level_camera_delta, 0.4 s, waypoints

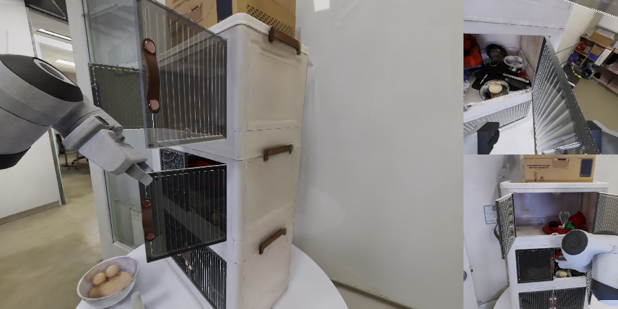R -178 132 385, 72 69 7, 29 -21 -93, 77. Camera 629, 0 20 98, 100 -1 0

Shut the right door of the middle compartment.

R477503558507483503501
